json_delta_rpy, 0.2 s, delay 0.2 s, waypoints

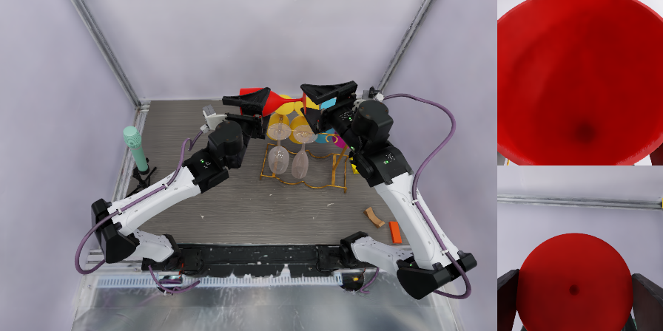R 319 -130 461, 92 39 -7, -2 -13 -99, 75. L 321 -20 444, 96 -29 0, 2 8 100, 87. Camera -162 11 973, 49 2 -87, -1 -100 -3

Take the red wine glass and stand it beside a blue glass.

{"right": {"position": {"x": 1.0, "y": -2.3, "z": 2.2}, "rotation": {"roll": -0.2, "pitch": -0.6, "yaw": -0.5}, "grip": 0.70}, "left": {"position": {"x": -0.1, "y": 0.1, "z": 1.3}, "rotation": {"roll": -0.1, "pitch": -0.1, "yaw": 0.0}, "grip": 1.00}}
